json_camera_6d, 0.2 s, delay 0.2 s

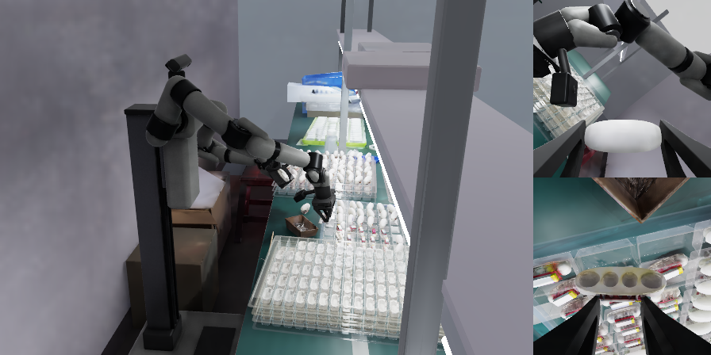R 222 145 1822, 20 89 42, 34 -46 82, 32. L 66 -11 1905, 20 7 -98, -61 -77 -19, 58. Camera 859, 0 -94 -34
{"right": {"position": [0.222, 0.145, 1.822], "rotation": [-0.919, 0.022, 0.393, 0.339, -0.463, 0.819], "gripper": 0.032}, "left": {"position": [0.066, -0.011, 1.905], "rotation": [0.762, -0.638, 0.111, -0.614, -0.766, -0.187], "gripper": 0.058}}

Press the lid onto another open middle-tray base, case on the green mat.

{"right": {"position": [0.189, 0.134, 1.804], "rotation": [-0.826, -0.191, 0.530, 0.539, -0.539, 0.647], "gripper": 0.025}, "left": {"position": [0.067, -0.018, 1.893], "rotation": [0.583, -0.809, -0.077, -0.806, -0.563, -0.180], "gripper": 0.053}}
